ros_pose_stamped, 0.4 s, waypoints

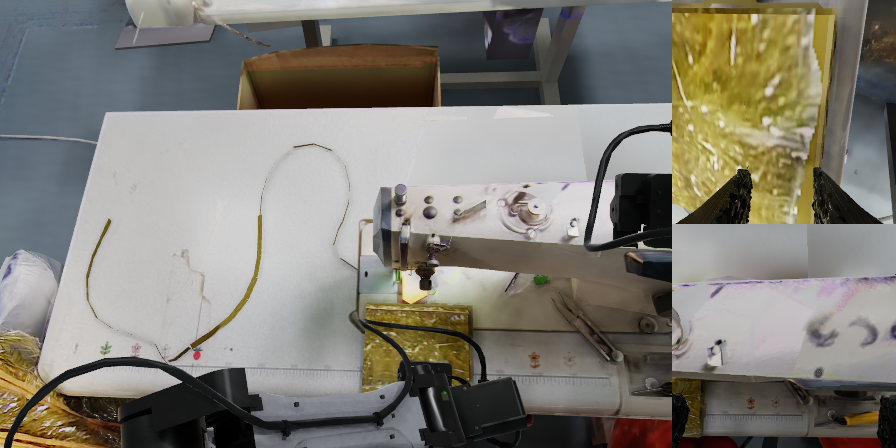R 272 -278 314, 45 -1 -89, -3 -100 -1, 94. L 137 -41 34, 37 2 -93, -93 2 -37, 32. Camera 0 -6 864, 42 10 -90, 5 -99 -9
right_pose: {position: {x: 0.2723, y: -0.2783, z: 0.3139}, orientation: {x: -0.972, y: 0.015, z: -0.234, w: 0.001}}
right_gripper: {position: 0.0940}
left_pose: {position: {x: 0.1365, y: -0.0411, z: 0.0342}, orientation: {x: -0.688, y: 0.701, z: -0.127, w: 0.141}}
left_gripper: {position: 0.0319}

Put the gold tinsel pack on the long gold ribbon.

left_pose: {position: {x: 0.1365, y: -0.0389, z: 0.0163}, orientation: {x: -0.694, y: 0.695, z: -0.130, w: 0.136}}
left_gripper: {position: 0.0243}
